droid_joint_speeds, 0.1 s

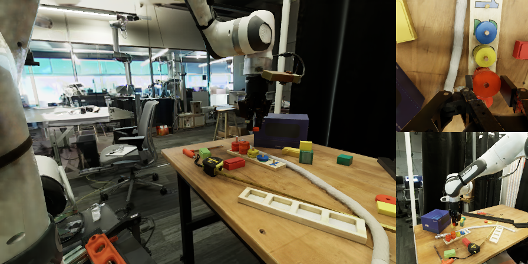R joints 0 22 8 -104 -2 123 -75, 627 76 112, -3 0 -100, -99 12 3, 36. Camera 63 -302 246, 62 75 -22, 76 -65 -3

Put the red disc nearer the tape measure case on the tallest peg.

[0.09, 0.02, 0.04, 0.00, -0.02, 0.02, 0.11, 1.00]
